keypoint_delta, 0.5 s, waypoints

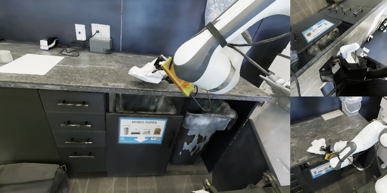R 87 249 577, -47 65 59, -74 -66 14, 44. Camera 344, 7 54 84, 99 -12 0

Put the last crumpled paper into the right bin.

R499498498471474506530526494
